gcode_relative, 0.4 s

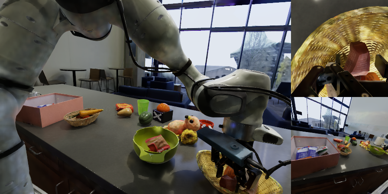R 321 -542 28, 0 0 -100, 68 73 0, 62. Camera -127 -444 382, 89 39 -23, 41 -91 4

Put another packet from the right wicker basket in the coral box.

G91 G1 X0.1 Y-0.1 Z-0.9 A0.0 B0.0 C0.0 S61.6
